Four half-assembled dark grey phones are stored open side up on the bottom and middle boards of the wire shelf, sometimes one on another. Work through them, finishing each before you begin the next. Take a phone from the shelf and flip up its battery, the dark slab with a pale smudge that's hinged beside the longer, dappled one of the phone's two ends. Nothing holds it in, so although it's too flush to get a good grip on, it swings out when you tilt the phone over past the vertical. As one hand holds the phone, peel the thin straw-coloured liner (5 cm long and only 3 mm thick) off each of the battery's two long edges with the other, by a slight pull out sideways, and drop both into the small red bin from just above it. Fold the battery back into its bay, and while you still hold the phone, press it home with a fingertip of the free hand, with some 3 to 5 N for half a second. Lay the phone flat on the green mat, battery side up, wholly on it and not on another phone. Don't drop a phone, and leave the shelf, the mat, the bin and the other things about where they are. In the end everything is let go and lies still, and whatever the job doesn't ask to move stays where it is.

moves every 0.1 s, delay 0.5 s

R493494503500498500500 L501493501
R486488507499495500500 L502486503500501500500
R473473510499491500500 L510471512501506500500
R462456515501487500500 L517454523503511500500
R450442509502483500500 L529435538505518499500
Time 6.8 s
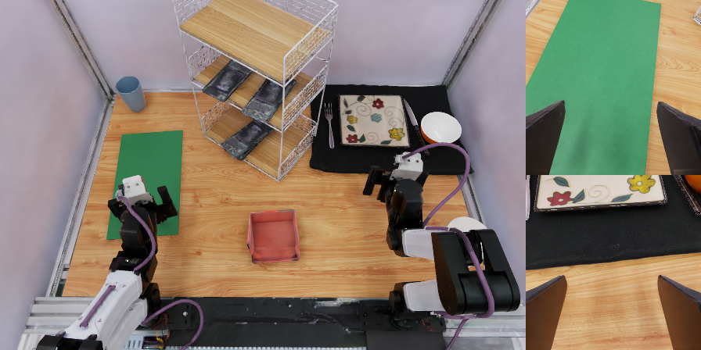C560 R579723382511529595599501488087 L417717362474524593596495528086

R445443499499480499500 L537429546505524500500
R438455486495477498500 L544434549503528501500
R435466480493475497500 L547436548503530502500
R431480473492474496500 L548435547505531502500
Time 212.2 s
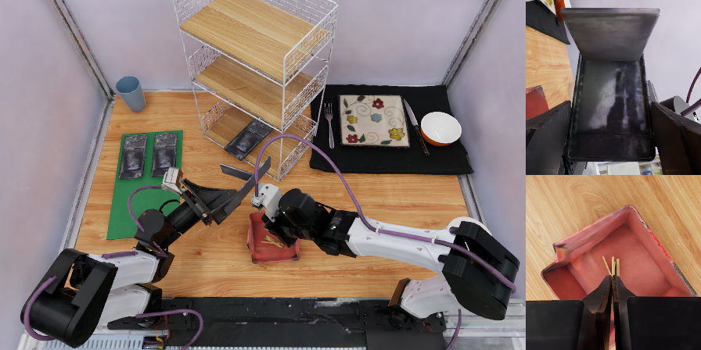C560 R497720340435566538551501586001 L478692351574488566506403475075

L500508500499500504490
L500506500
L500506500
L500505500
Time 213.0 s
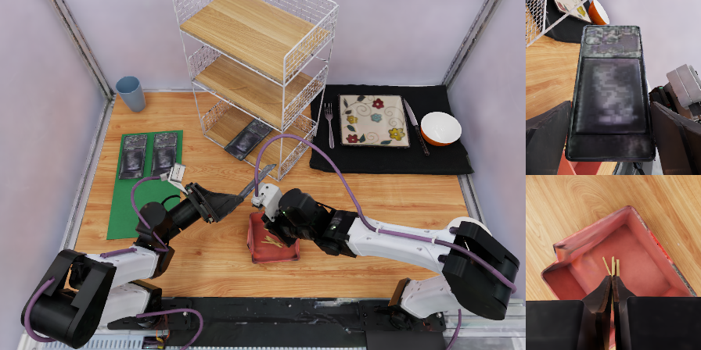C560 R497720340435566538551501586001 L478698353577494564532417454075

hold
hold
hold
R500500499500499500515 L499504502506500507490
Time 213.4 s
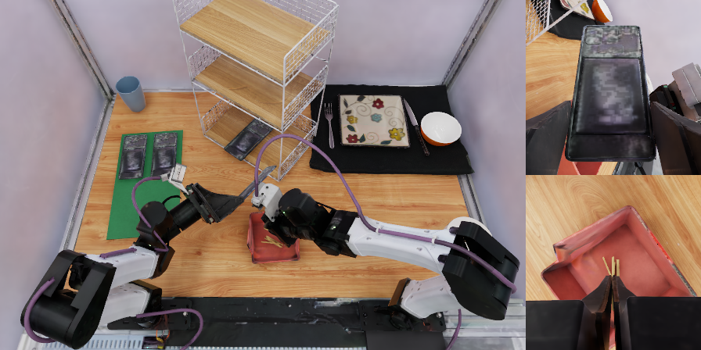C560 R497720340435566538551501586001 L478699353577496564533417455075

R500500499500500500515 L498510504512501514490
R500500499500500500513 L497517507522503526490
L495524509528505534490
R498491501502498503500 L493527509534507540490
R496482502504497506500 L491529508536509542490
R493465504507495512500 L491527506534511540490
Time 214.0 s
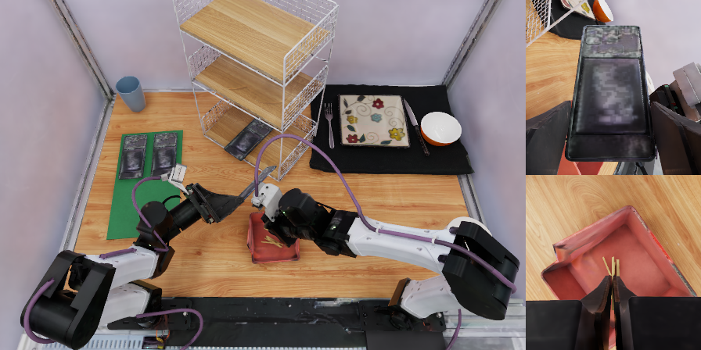C560 R497720340435566538551501586008 L478699353577496564535418454075

R490450507509494517500 L492524504532512536490
R485438509512491522500 L493519501525511529490
R483432514513491524500 L495516499520510522490
R471438521512488522500 L497512497512507515490
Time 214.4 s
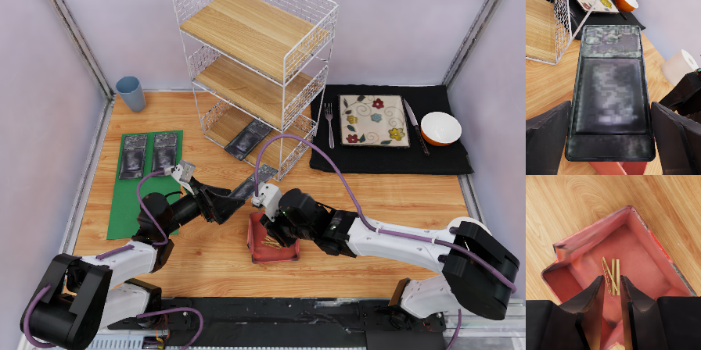C560 R497720340435566538551501586015 L477703356579503561553446435075

R460443527511486520500 L499509497506505509490
R448457534508485514500 L500506497503504505490
R441473538506484509500 L501504497501503502490
R448493533504486504500 L501503497
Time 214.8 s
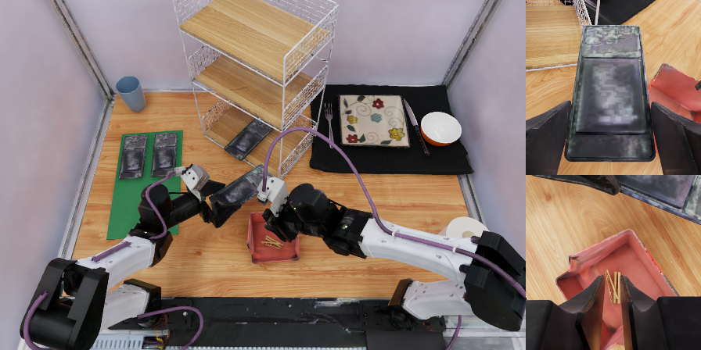C560 R495708341425554538546502589015 L474707359581513557558486420075

R457505528503488503500 L501503497
R472511518503491503500 L501503498
R480511514504494504500 L501503498
R486506512505496505500 L501503499
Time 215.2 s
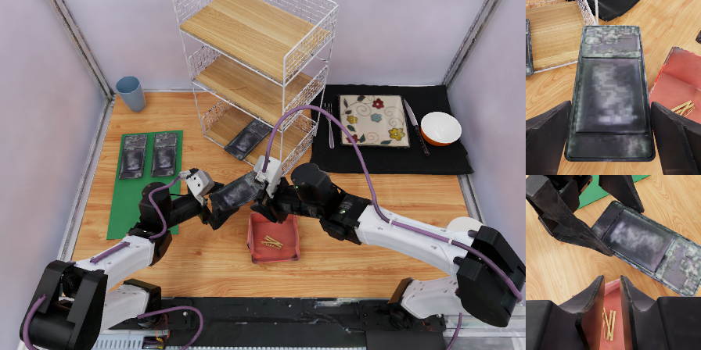C560 R485696348415540533537503593015 L473709359582516555556498417075

R488503512505498506500 L500503499
R491502510505498505500 L500503500
R493503509504499504500 L500503500
R496503506503499503500 L500502500
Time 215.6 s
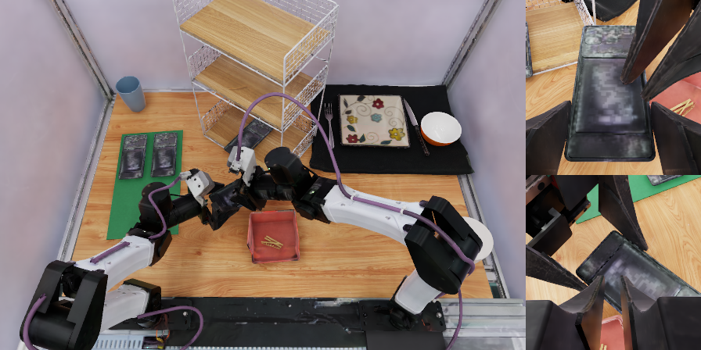C560 R474702355413542524528504596015 L474709358583516554554499416075

R498503505502499502500
R499503504
R499503504
R499503504
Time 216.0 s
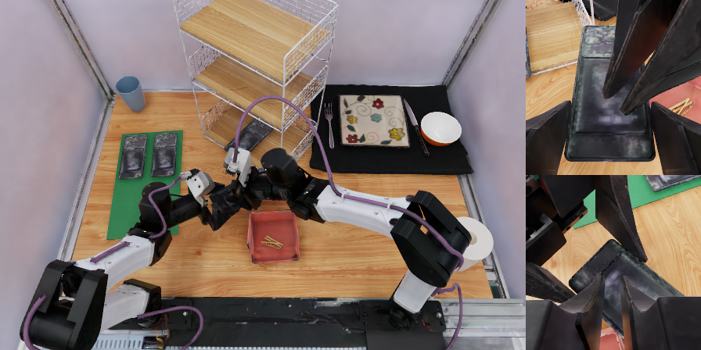C560 R471704356411539523526503596015 L474710358583516553554499416075

R499504504
R500503503
R500501502
hold
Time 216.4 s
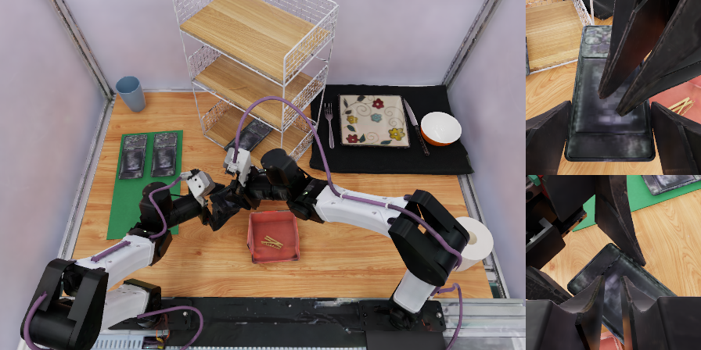C560 R470704357411538524526502596015 L474710358583517553554498416075

hold
hold
hold
R501505500500500500484
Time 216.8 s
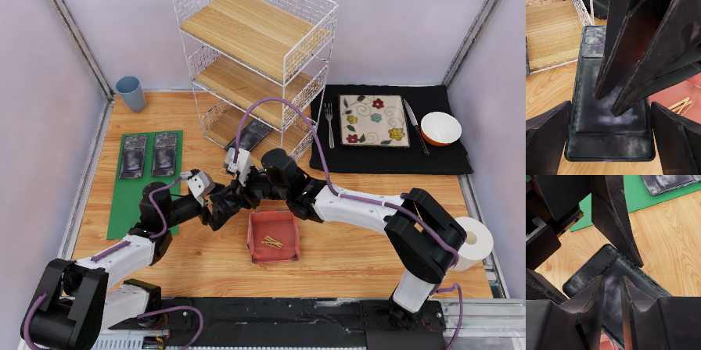C560 R470705358410537523526501597015 L474710358583517553554498416075

R501510500500500500484
R501513500500500500491
R501514500
R500511500
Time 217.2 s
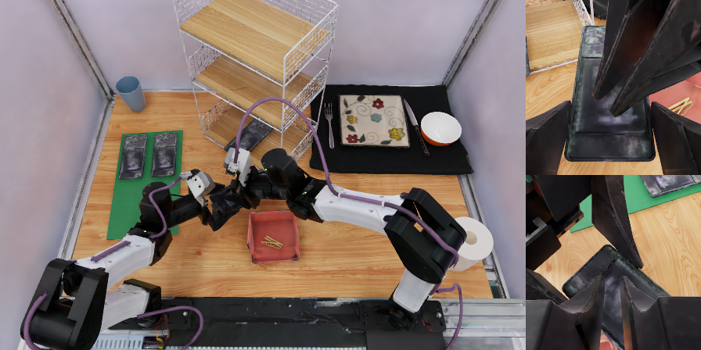C560 R470705358410537523525501597015 L474710358583517553554498416075

R500508500
R500508501
R500510500
R500510500
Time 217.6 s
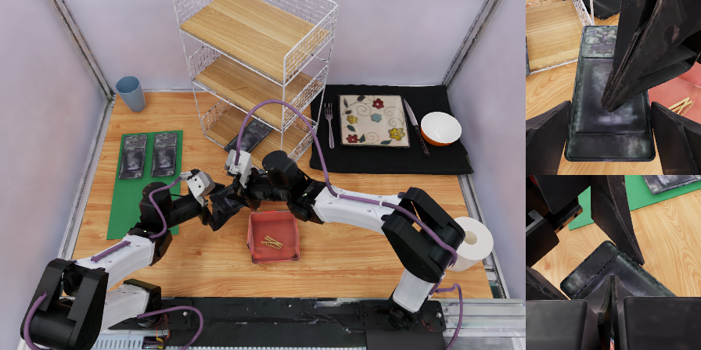C560 R470707357410537523525501597000 L474710358583517553554498416075

R501511500
R501510500 L501498499
R502510499498501498500 L501497499
R502510499498501498500 L501497499
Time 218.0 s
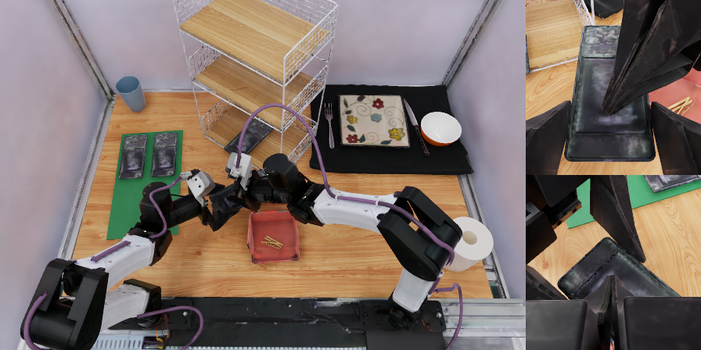C560 R470709358409536523525501597000 L473710358583518553554498416075

R503510499498501497500 L501497499
R502510499498501497500 L501497499
R503510499498501497500 L501497499
R502510499498501497500 L501497499
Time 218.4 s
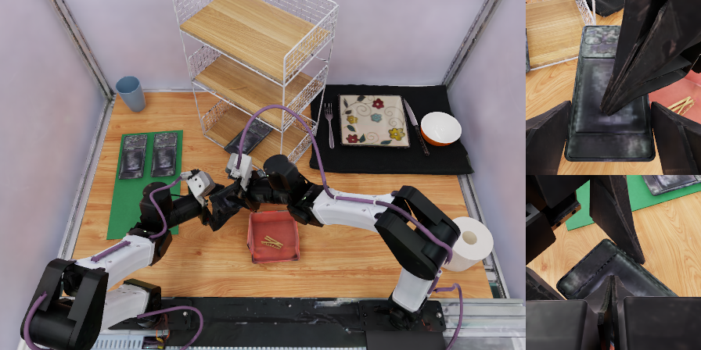C560 R470709358409534523525500597000 L473711358582518554555497416075

R502510499498501497500 L501498499
R502509499498500497500 L501497499
R502508498498500498500 L501497500
R502508498498500498500 L501497500
R502507499498501498500 L501496500
R502507499498501498500 L501496500
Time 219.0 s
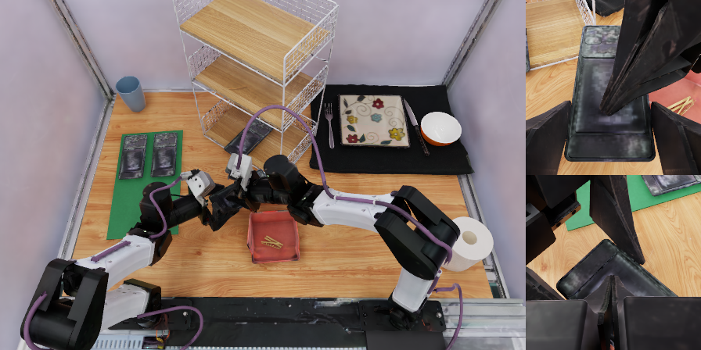C560 R470709358409534523525500597000 L473711358582518554555497416075

R503507499498501498500 L501496500
R502507499498501498500 L501496500
R502507499 L501496500
R503507499 L501496500
R503506499 L501496500
R502506499 L501496500
R502506499 L501496500
R502506499 L501496500
R503506500 L501496500
R503505500 L501496500
R503505500 L501496501
R502505500 L501496501
R502505500 L501496501
R502505500 L501496501
R502505500 L501496501
R502505500 L501496501
R502505500 L501496501
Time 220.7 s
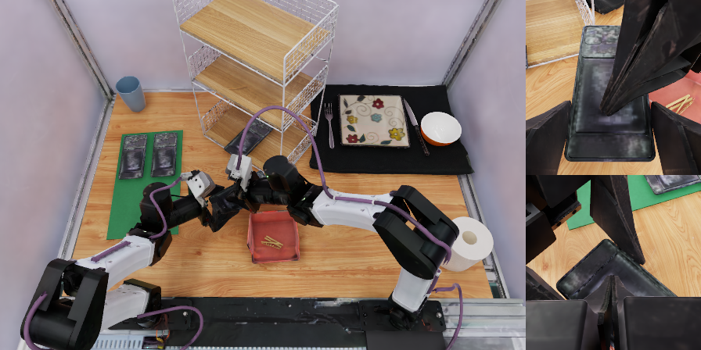C560 R469710357409534522524501597000 L473711358582519553555497416075

R502498500 L501496501
R502491500 L501496501
R504478500 L500496501
R505464499 L500496501
R525459493500507499500 L500497502
R544456487500513499500 L499500503
R565459480501520500500 L496507505497496502490
R576460477501524501500 L494513507494494503490
R570459480502523503500 L484517512492489504490
R560455485504521506500 L476518516491486504490
R541449492507517509500 L459521522490481505490
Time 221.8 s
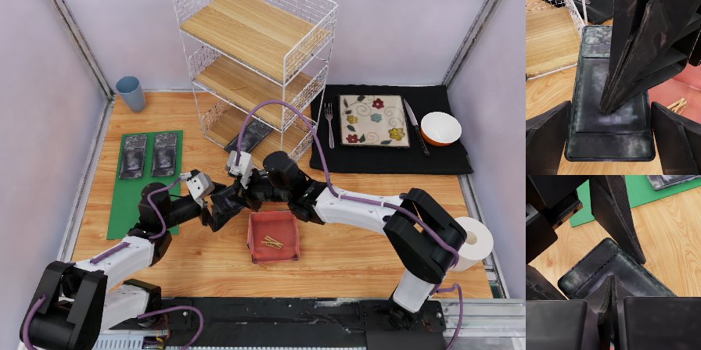C560 R473706356411538524527502596000 L475708356586514550550500413075

R531451495508514510500 L447523525489477505490
R518455498507510511500 L433526524487473505490
R509458501507507511500 L425529521485470505490
R499459502508503513500 L420531512484469505490
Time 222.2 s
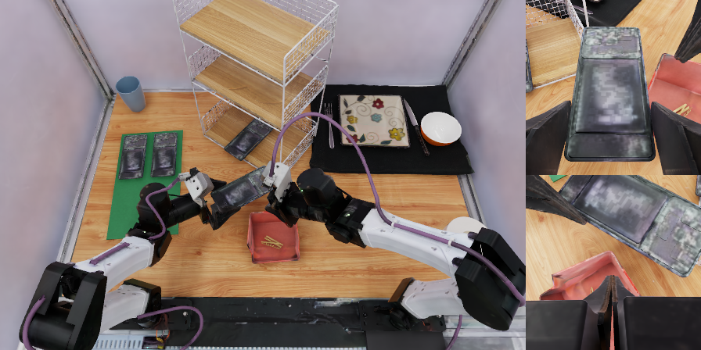C560 R498705348423549541547501588000 L474706358584511552552503415075

R493458504509501514500 L419533505483469504490
R489456504509499515500 L419534497482469503490
R487453505510498516500 L420536493482469501490
R486451505510498516500 L421538485481469499490
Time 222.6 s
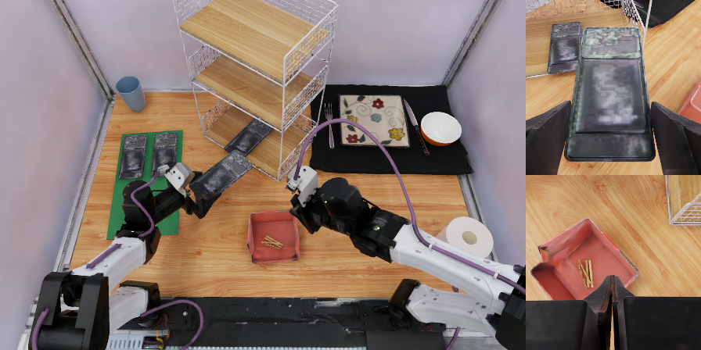C560 R511702346432552552560499580000 L457706367569512572572503431075

R485450505511498516500 L422537479481469498490
R485453505510498516500 L431536472482471497490
R485459506509498514500 L440533469483474496490
R485467506507498511500 L459538472485481496490
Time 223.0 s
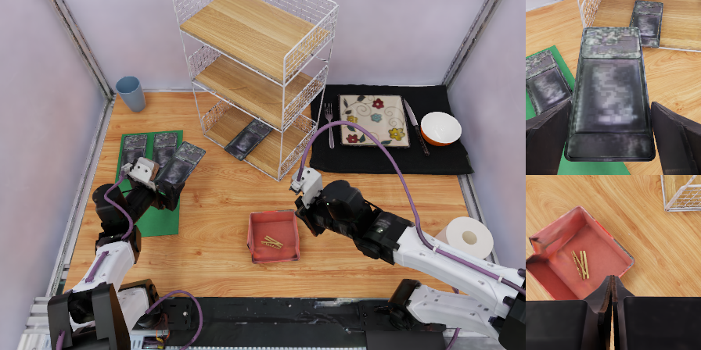C560 R513704345435555553563498578000 L430707371539517591592504460075

R488476506506498508500 L472546475486486495490
R492485503504498505500 L488548482487493494490
R496494501 L498551485488496493490
R498500500 L505545487490499494490
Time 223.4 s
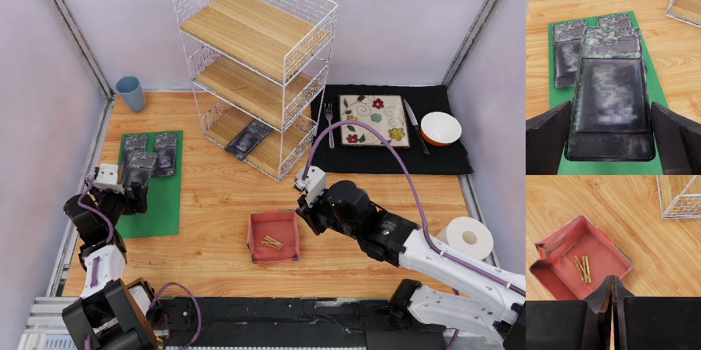C560 R513699345433549555563499578000 L404711367506524597600503494075

R500502500 L507537489492500495490
R501503500 L507529490493500496490
R501503500 L506526490493500496490
R501503500 L507527489492500495490
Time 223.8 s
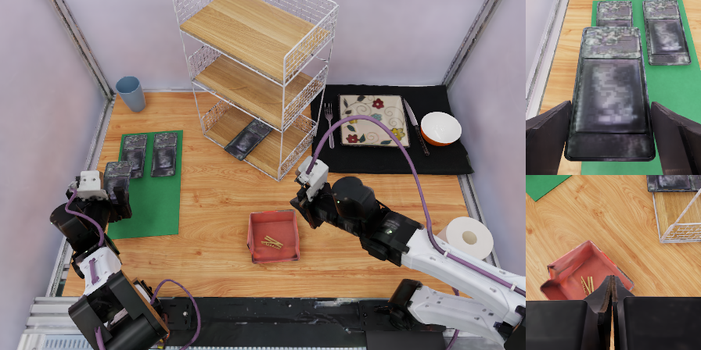C560 R510692347428540557562500578000 L393715362491528595600503509075

R501503500 L508529488491500494490
R501503500 L509531487490500494490
R501503500 L509531487490500493490
R501503500 L508529488491500494490
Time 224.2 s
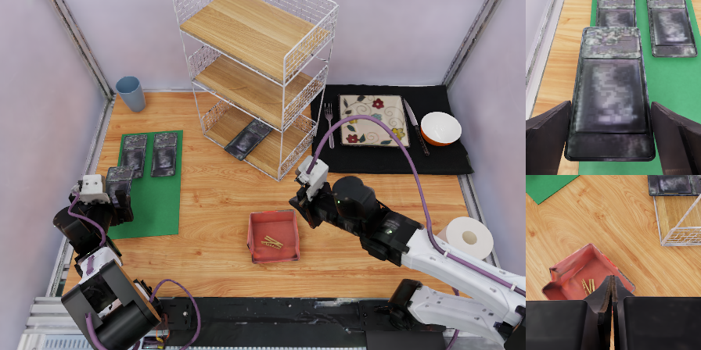C560 R510691347427539557562501579000 L393718362490529595600503510075

R501503500 L506522491492500494490
R501502500 L504513494495500496490
R501502500 L502505497498500498490
R501502500
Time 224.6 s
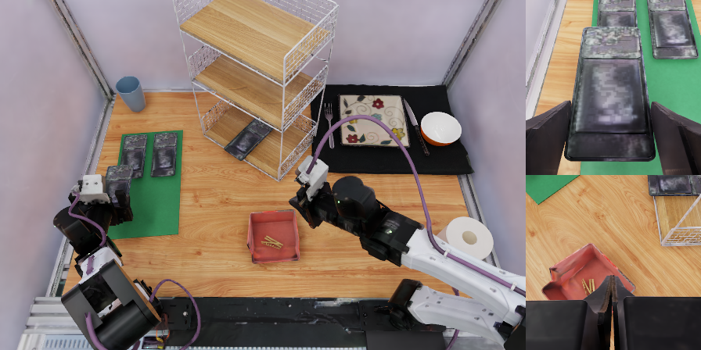C560 R510691347427539557562501579000 L393719362490529595599503509075

R501502500
R501502500
hold
hold
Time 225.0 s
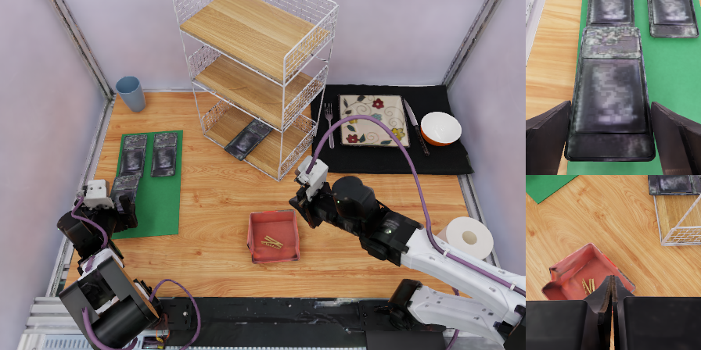C560 R509691347427539557562501579000 L395725359492536593600499509075

L500504500
L499508500502500500490
L498515501503501501490
L497516503505501501490
L497505506507502503490
L498503505507502503490
L499502503506502503490
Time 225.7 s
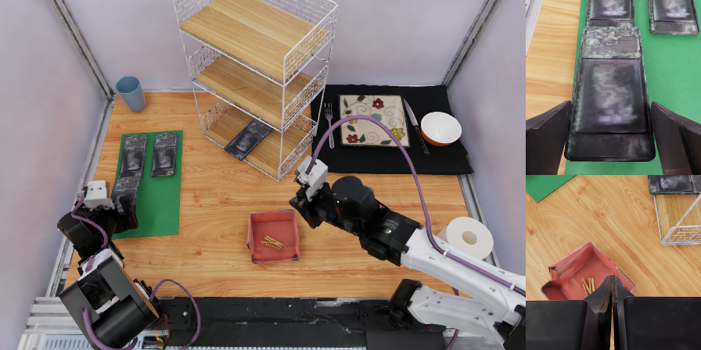C560 R510692347428540556562500579000 L395727359492537592599498510075

L499504503505502502490
L500503502503501502490
L500504501
L501506500
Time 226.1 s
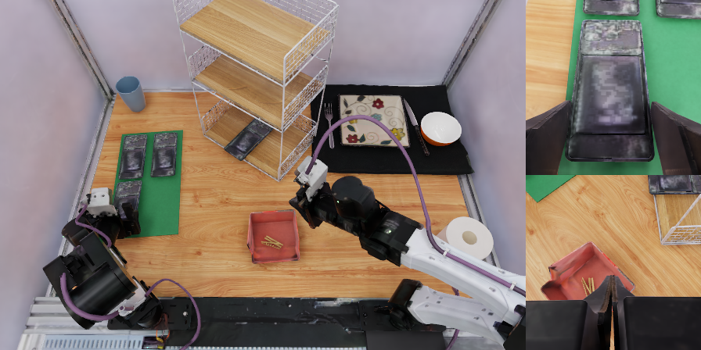C560 R510692347428540556562500579000 L394733358492537592599496510075

L501508500
L501507500
L501507499
L501507499
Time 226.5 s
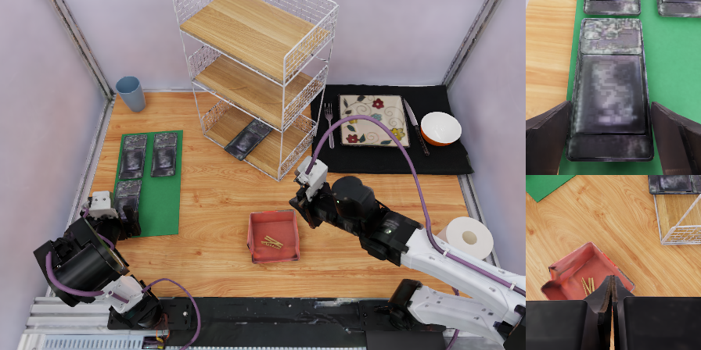C560 R510692347428540556562500579000 L394735358492534594600498509075

L501507499
L501506499
L502505498
L502504498
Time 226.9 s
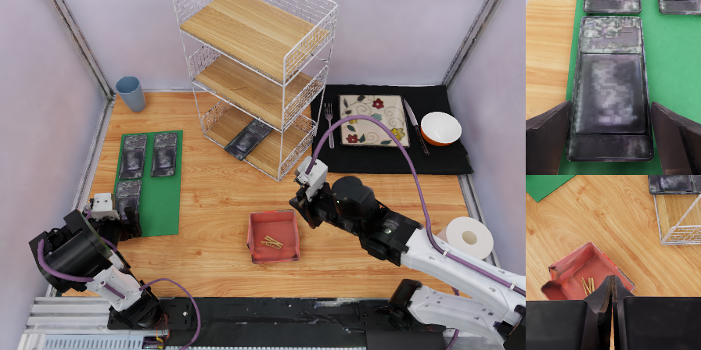C560 R510692347428540556562500579000 L394736358492532594600499509075

L502504498
L502504498
L502504498
L502504498
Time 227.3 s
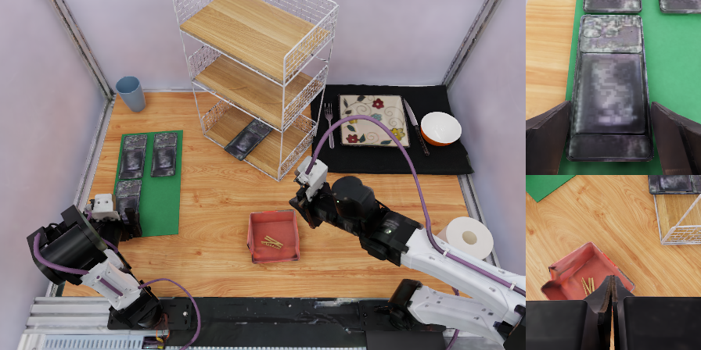C560 R510692347428540556562500579000 L394737358492532594600500509075

L501504498
L502504498
L502504499
L501504499
L501504499
L501503499
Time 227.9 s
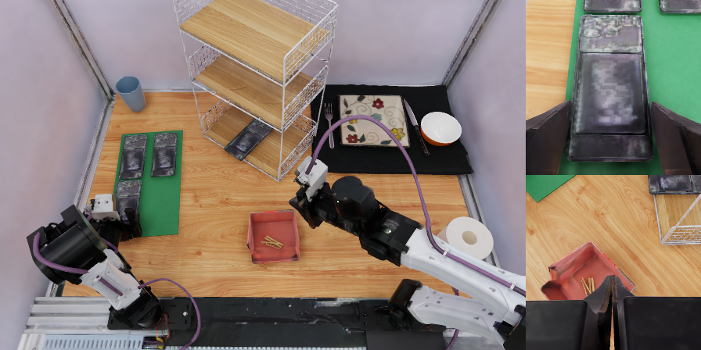C560 R510692347428540556562500579000 L394737358492532594600500509075

L501503499
L501503499
L501503499
L501503499
